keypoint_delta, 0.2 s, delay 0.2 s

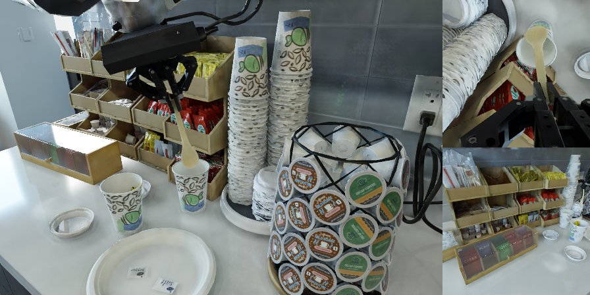R -93 168 573, 18 91 38, -97 23 -12, 10. Camera 448, -1 41 91, 100 1 0

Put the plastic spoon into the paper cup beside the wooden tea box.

R495508511485504496504499498
